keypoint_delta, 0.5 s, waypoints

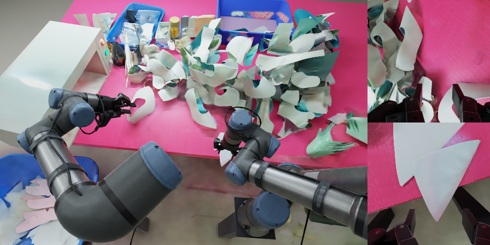R 209 946 393, 1 100 -1, 92 -1 -39, 60. L -233 795 549, 66 67 33, -60 74 -30, 40. Camera 1012, 1 86 51, 100 -1 0

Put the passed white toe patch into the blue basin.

R498552484493499504502501502 L500500500501501500501500500
